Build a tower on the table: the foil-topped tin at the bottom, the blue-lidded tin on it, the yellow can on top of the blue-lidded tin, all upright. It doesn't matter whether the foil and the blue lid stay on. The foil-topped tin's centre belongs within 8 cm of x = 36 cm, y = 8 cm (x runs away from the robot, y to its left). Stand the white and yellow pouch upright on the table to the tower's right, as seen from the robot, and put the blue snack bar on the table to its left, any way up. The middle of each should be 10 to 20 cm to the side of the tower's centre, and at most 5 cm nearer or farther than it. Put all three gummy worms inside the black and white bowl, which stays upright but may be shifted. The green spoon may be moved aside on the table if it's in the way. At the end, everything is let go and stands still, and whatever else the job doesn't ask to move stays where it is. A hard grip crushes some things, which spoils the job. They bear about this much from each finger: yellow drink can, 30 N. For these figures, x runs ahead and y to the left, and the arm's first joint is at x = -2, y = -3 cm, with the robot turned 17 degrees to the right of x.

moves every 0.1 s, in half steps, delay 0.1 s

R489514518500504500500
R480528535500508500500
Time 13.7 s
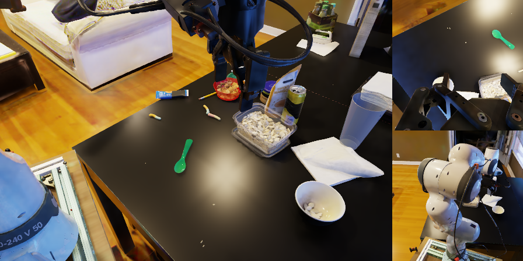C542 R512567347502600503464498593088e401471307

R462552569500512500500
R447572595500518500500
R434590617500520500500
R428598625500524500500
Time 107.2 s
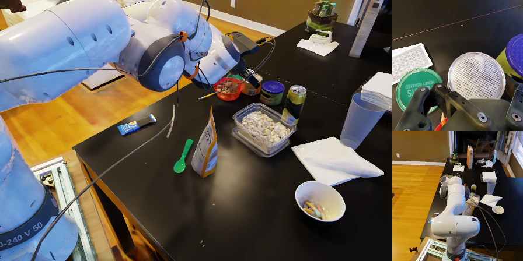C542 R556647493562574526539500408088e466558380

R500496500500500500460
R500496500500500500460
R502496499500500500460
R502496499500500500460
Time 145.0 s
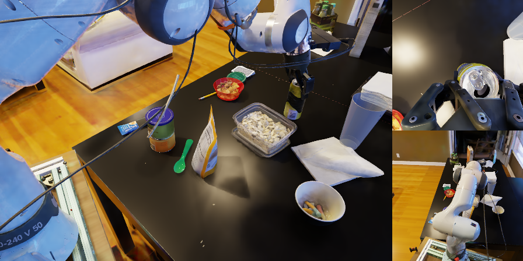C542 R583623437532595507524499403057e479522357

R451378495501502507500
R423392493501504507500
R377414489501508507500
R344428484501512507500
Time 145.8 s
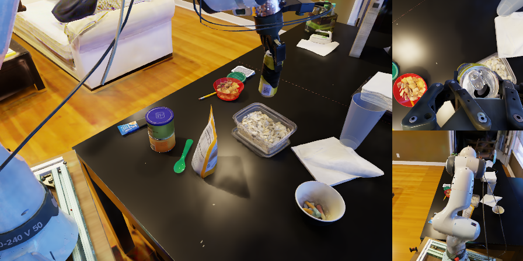C542 R554599438529596503516499401057e462494351

R321438467502514499500
R323442463503514497500
R327448456503514497500
R331452450503514497500
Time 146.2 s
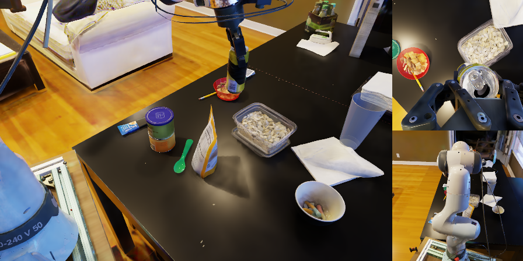C542 R526593433529596500507498400057e445481345

R333460443503514497500
R334464439505514496500
R336466435505512496500
R338466434506512498500
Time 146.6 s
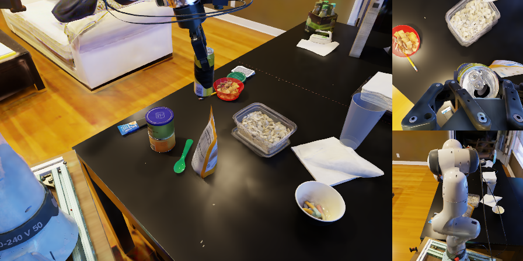C542 R501591424529596496499497400057e429473336

R346468437507512496500
R355468442507512496500
R388490459506508495500
R420512474505504496500
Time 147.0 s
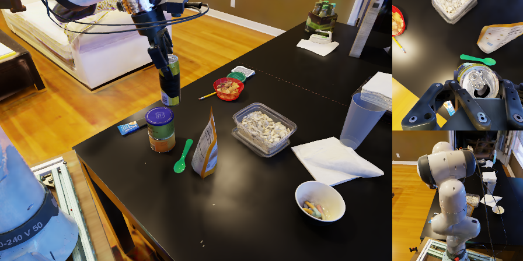C542 R477592413529596495491497400057e413470325

R456522495
R481526514
R496510530507498499500
R504496536506496498500
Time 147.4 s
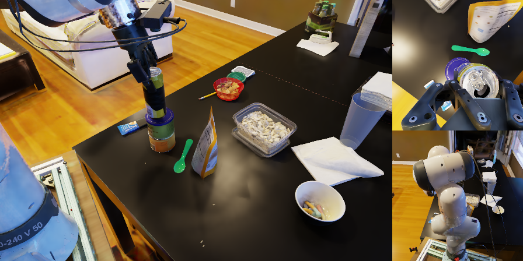C542 R469597406529595494488497401057e407470320

R508486540506496498500
R510482542503494497500
R510482542503494497500
R510482542503494497500
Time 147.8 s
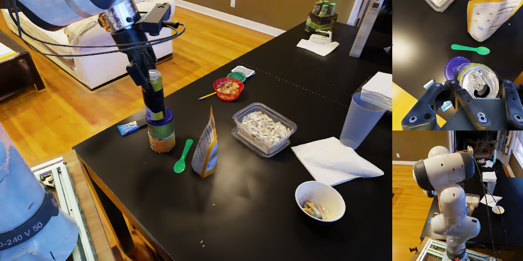C542 R468598406529596494488498401057e407470321

R510484539
R509488529
R507496518
R502500506
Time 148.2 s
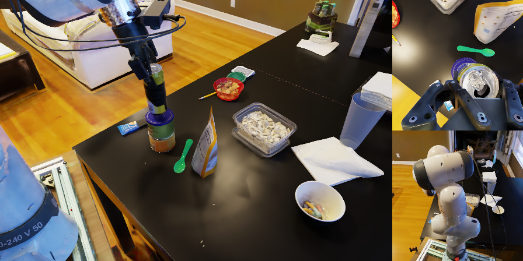C542 R469596411531595497490500401057e408470322

hold
R499500496
R499498496
R500498494
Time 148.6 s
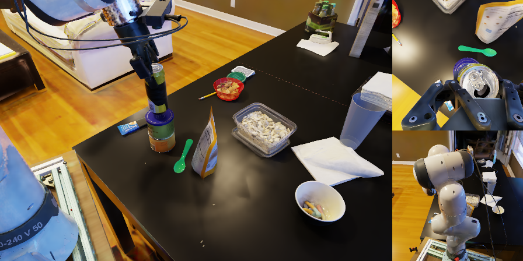C542 R469597411530595497490500401057e409470323

R500498494
R500498494
R500498494
R500498494
R500498494
R499498496
R499496496
R500496497
R500496497
hold
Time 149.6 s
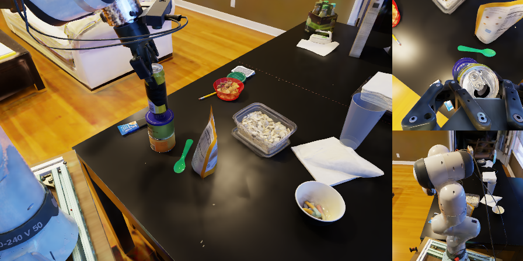C542 R469597411530595496490499400057e409470323

hold
hold
hold
hold
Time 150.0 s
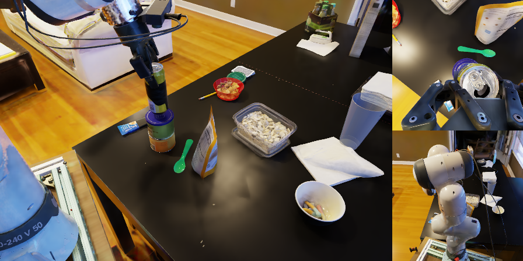C542 R470596411530595496490499400057e408470323

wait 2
R499508498
R499514498
R500518500
R501522502
R502524506
R505528509
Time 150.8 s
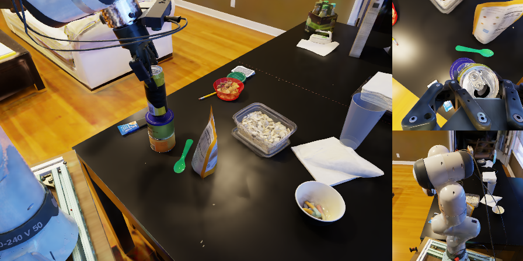C542 R469597409530595495490498400057e408470323

R503526513
R503522516
R502518517506502500500
R502514517506504500500
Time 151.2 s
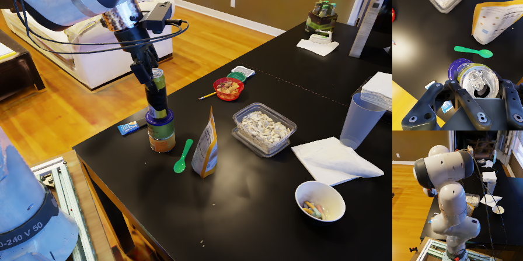C542 R470599408530595494491497400057e409470323

R502514517506504500500
R502514517506504500500
R499512514
R499510511
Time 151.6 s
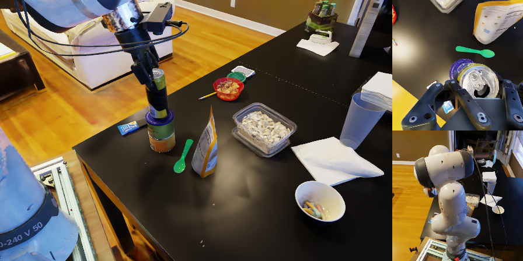C542 R470600410530595496490499400057e410470324

R499504508
R500500506
R500500506
R498500504
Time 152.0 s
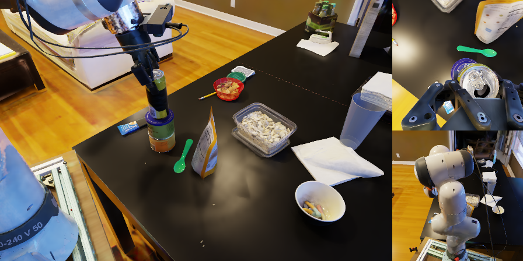C542 R470601410530595496490499401057e411470325

R500500503
hold
hold
R500500500500500500523
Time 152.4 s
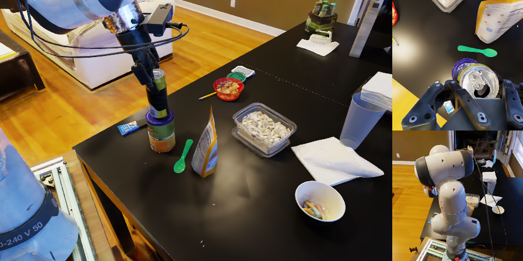C542 R470601411530595496490500401057e411470325

R499500498500500500523
R499500498500500500521
R502498499500500500511
hold
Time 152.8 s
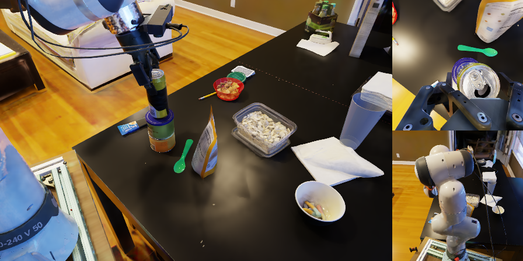C542 R470601411530595496490499401080e411470325

R502496499
R502496499
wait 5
R493476498
R486452499
R477428498
R468410496
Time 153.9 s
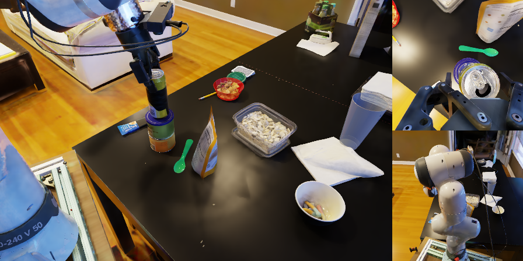C542 R470598412530595497489501401080e410470324

R459400496497496500507
R455400494497496500507
R439398494496496501506
R427398494
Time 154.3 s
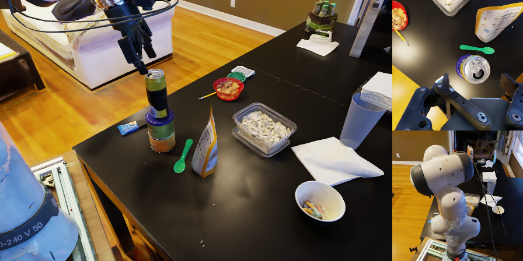C542 R465585413531595497488501401087e402471316

R418402499495496504500
R416408501498496504500
R431428499497496505500
R444448496497498505500
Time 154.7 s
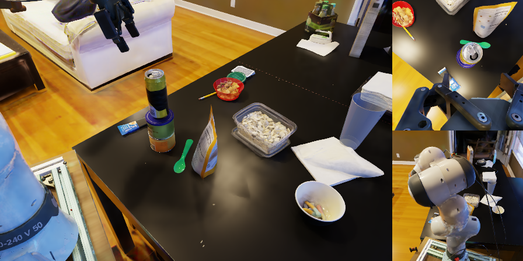C542 R455571415532595498489501401087e396472308

R465472493495498504500
R478490493495498504500
R484500493495498504500
R485502492495498507500
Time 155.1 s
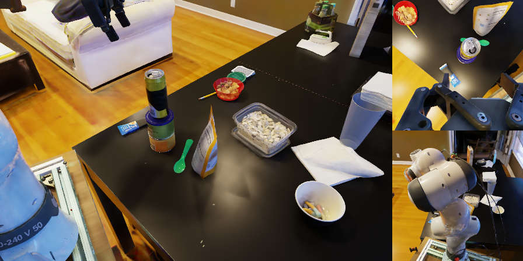C542 R451565415532595498489502401087e394473305

R485502492495498507500
R485502492495498507500
R488500495
R490498498
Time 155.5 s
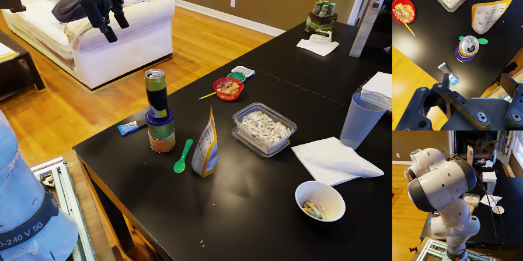C542 R450566414531595497489500401087e394473305

R494498500
hold
hold
hold
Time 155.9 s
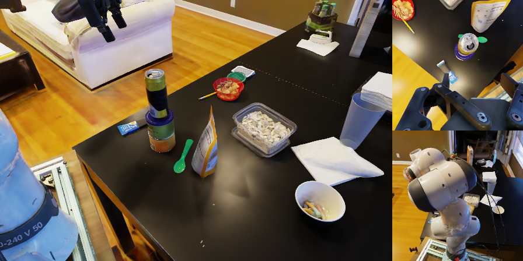C542 R449566414530595496490499400087e395473305

hold
hold
hold
hold
